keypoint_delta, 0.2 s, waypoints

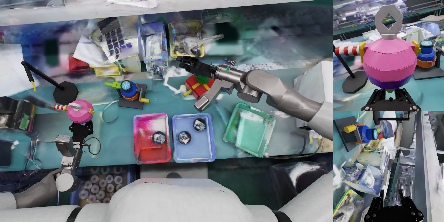R 34 590 348, -83 27 50, -27 -96 7, 36. L -370 729 177, 8 19 98, 98 17 -11, 20. Camera 855, -3 96 27, 100 4 0

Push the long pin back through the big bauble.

R500499501498496500501504499 L481501499469494505507502499
